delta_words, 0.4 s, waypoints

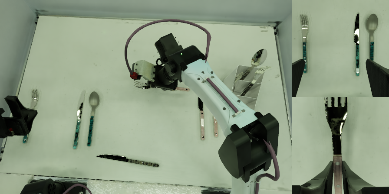R 64 676 240, -34 94 5, 10 -1 99, 12. L -346 481 102, 4 67 74, 100 -1 -5, 88. Camera 749, -1 96 28, 100 1 0

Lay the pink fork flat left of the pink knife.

R left 6 down 8 near 14 tipnear 1 cw 16 close 12 L right 0 tipaway 0 open 1
